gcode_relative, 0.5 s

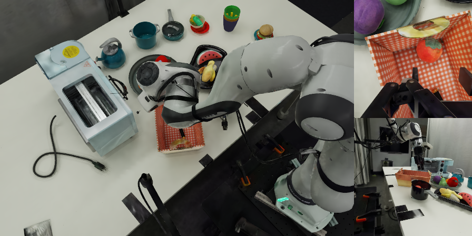R 531 133 137, 9 -34 -94, -78 -61 15, 60. Camera 113 469 1059, 35 -29 -89, -65 -76 -1

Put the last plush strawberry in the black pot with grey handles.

G91 G1 X3.9 Y-18.4 Z-47.1 A0.7 B-0.2 C-0.5 S69.5
